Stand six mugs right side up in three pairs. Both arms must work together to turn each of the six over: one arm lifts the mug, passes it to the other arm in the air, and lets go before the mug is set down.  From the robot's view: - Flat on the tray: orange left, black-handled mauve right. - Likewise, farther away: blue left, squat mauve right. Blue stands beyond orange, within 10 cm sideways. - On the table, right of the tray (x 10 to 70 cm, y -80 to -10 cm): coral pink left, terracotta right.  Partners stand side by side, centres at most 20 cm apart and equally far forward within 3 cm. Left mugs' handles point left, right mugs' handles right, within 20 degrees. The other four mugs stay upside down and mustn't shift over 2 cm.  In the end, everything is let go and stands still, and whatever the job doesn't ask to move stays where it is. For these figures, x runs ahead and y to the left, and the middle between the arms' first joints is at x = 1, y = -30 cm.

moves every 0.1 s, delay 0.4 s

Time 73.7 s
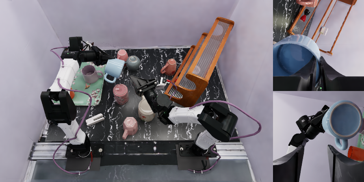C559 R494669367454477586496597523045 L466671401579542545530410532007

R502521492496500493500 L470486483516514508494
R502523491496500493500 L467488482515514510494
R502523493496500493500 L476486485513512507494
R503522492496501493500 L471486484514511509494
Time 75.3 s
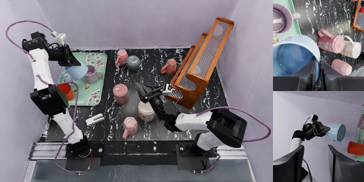C559 R500670358454477586494597523045 L420674395560564548579444476007

R497525497494500488500 L475514506513515515494
R496527497494500488500 L483519512510515512494
R495527498494500487500 L489524516508516510494
R496525497494500488500 L491530520507517509494
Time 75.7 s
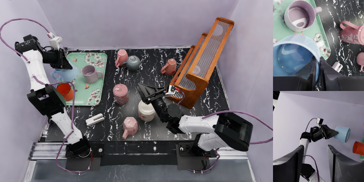C559 R503665355456473586490596525045 L408680394553570548584463461007

R496523497494500488500 L494534525506518508494
R496522497494500489500 L496531527507518508494
R496523497494500488500 L499523527508517508494
R495524498494500488500 L500513522508514507494
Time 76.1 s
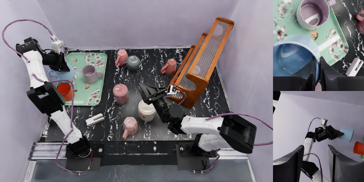C559 R504664354455474586491597525045 L403690397552573544582473449007

R495523499495500489500 L499510516507510506494
R495524499495500489500 L498504513508507505494
R494524499495500489500 L498500512509506504494
R495524499495500489500 L500502510508505503494
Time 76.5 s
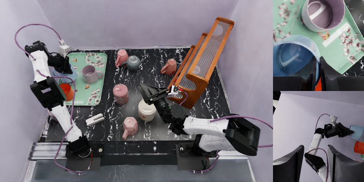C559 R505662352455475586492597524045 L402704404554577536575476438007

R495524499495500489500 L501504507506505502494
R494524500495500489500 L502503506505504502494
R494525500495500489500 L502500506505504501494
R493525500495500489500 L502500507505504501494
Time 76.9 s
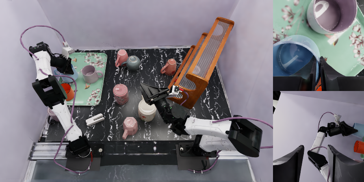C559 R506662352455475586492597524045 L400708407552578536573482435007

R494525500495500490500 L503501506504504501494
R494524500495500490500 L503502506504504501494
R494524500495500490500 L504500504503504500494
R493524500495500490500 L504497503503504500494
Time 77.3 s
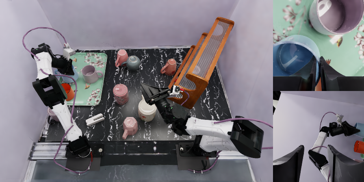C559 R506661352455475586492597524045 L400711408551578536573483434007

R493525500495500490500 L503495502504503500494
R494524500496500490500 L503493502504503500494
R495520501496500492500 L503491502504503500494
R497516502497500493500 L503489502504503500494
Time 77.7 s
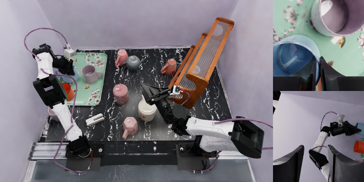C559 R506661352455476586493597524045 L400714409551578536573484433007

R498512501498500495500 L503489502504503500494
R499507501 L503489502504502499494
R499503500 L503489502503501499494
L503489501503501499494
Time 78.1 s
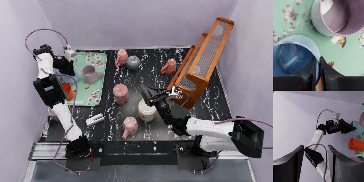C559 R505665351453481586499598521045 L400715409551579535572484433007

L503489501
L503490501
L502490501
L501491501
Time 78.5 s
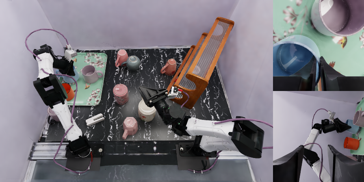C559 R505667352453483587502598520045 L400715409551579535571485431007

L500491501
L500493501
L500495500
R501498500 L500496500
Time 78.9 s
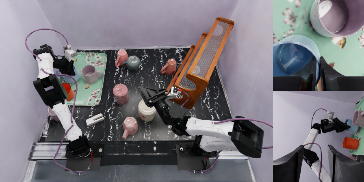C559 R504668352453484587502598520045 L401714409552578536570485431007

R501498500 L500497500
hold
hold
L500503500
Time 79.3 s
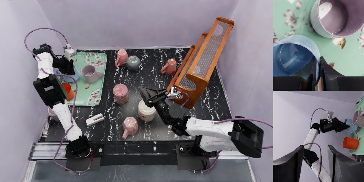C559 R504668352453484587502598520045 L401712409552577537570486430007

L500502500
L500502500
L500502500
L500502500
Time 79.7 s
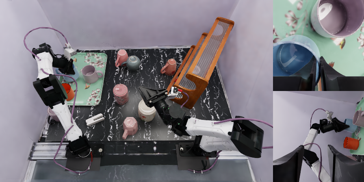C559 R504667351453483587502598520045 L401712409552577537570486430007

L499502500
L499502499
L500509500500499499494
L500515501501499498494
L501519501501499497494
L500519501502499497494
L500512503502500498494
L500509504503500499494
L499507503
L499511502
L500513500
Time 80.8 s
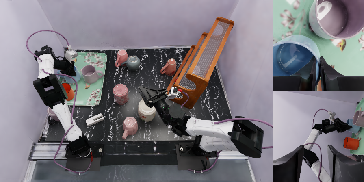C559 R504667351453483587502598520045 L402717409554576537570484430007

L500512500
L499509500
L499508499
L499507498
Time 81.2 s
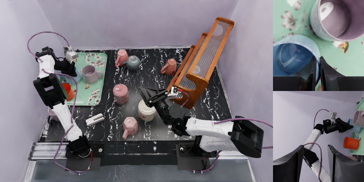C559 R504667351453483587502598520045 L402719410554576537570485430007

L500507498
L500507498
L500507498
L500507498
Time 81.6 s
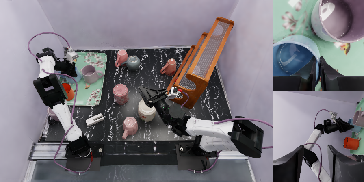C559 R505667351453483587502598520045 L402719410554575539570487430007

L500507497
L499506498
L499506498
L499506498
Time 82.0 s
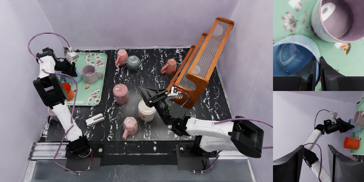C559 R505667351453483587501598520045 L402719410553575539570487430007

L499506498
L499506498
L500506498
L500506498
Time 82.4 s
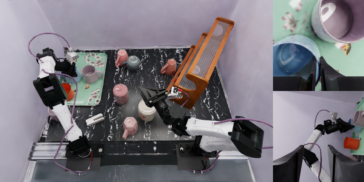C559 R505667351453483587501598520045 L402719410554574540570487429007

L500505498
L500505498
L500505498
L500505498
L500505498
L500505498
L500505498
L500505498498499499528
L500505498498499499528
L500505498498499500524
L499504498
L499502499
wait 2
L496488499
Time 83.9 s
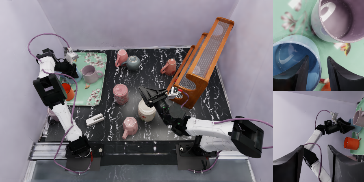C559 R505667351453483587501598520045 L402720410555574539570486430033

L493475499
L502460507502500499540
L511448517506499498540
L526455521508500495540
L539466524509502492517
L546474526510504491513
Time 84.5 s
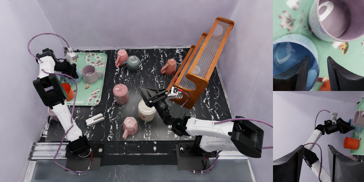C559 R505667351453483587501598520045 L401717410555574539570485430044

L549473530514505490500
L548473531516505490500
L545472529517504489500
L545466529519505490500
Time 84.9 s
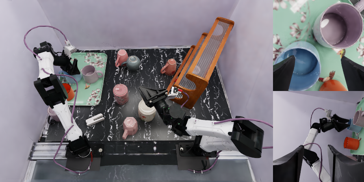C559 R505667351453483587501598520045 L407709416557570543570486430087

L547459530521505489500
L547453530522506490500
L549450530523506490500
L549449529523507490500
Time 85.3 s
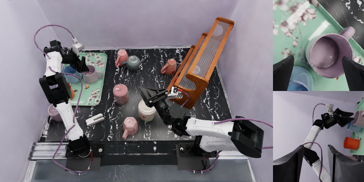C559 R505667351453483587501598520045 L420711422566561544566482427088

L548451527522507490500
L549453527522507490500
L549456527521507490500
L549460525520507491500
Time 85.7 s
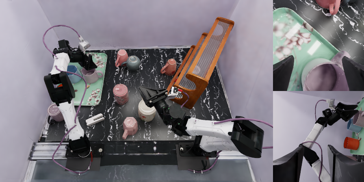C559 R505667351453483587501598520045 L433709429573549547561484423088

L549466525518507492500
L548475525516507492500
L545485523512507493500
L534491519509505495500
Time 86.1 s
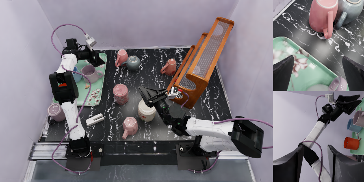C559 R505667351453483587501598520045 L446705436580536549556488418088

L528493518509504496500
L522486516510503497500
L521482517512503498500
L519482516512503498500
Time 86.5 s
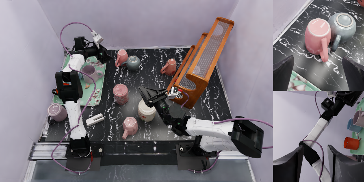C559 R505667351453483587501598520045 L459704441585527546550490414088

L518483514511502499500
L518484512510503499500
L518484511510502499500
L516483511510502499500
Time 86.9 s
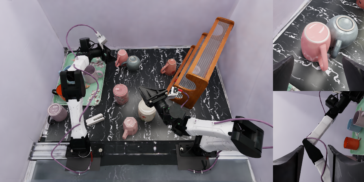C559 R505667351453483587501598520045 L463707443586524545548490413088

L515484511509502499500
L514485510509502499500
L512484509508502500500
L511483508508501500500
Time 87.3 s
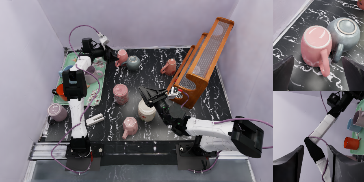C559 R505667351453483587501598520045 L465708444587523544547491412088

L510480507508501500500
L509480507508501500500
L509480507508501500500
L509480507508501500500
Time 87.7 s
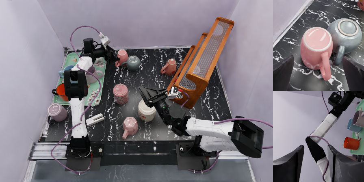C559 R505667351453483587501598520045 L467709445587522544546491412088

L508482506508501500500
L505487504505500500500
L501494502
L498496502
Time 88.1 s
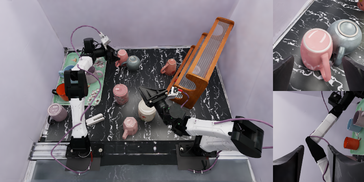C559 R505667351453483587501598520045 L468708446587521544546493411088

L497497501
L497497501
L498498501
hold
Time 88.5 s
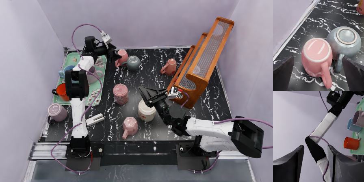C559 R505667351453483587501598520045 L470705447588519544545497411088

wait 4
L507505503500499500500
L512509507500497500500
L512510508500497500500
L513515508
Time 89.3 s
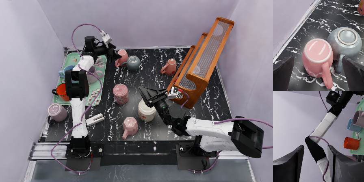C559 R505667351453483587501598520045 L470705447588519544545497411088

L512519507
L509523507
L506524507
L505522506
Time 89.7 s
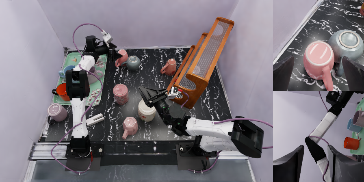C559 R505667351453483587501598520045 L472704448587519546547498412088

L506519506
L506518505
L507517505
L506516503
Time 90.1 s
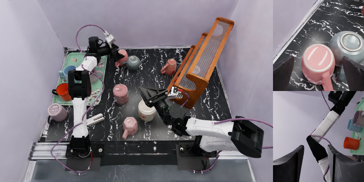C559 R505667351453483587501598520045 L474708450586519547548497412088

L504514503
L502512502
L501512502
L501512502
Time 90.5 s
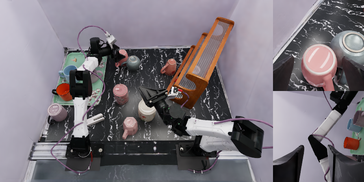C559 R505667351453483587501598520045 L476710451586519547548498412088

L501512502
L501512501
L501508500
L501503500
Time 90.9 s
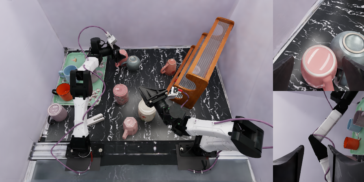C559 R505667351453483587501598520045 L476710451586519547548498412088

hold
hold
hold
hold
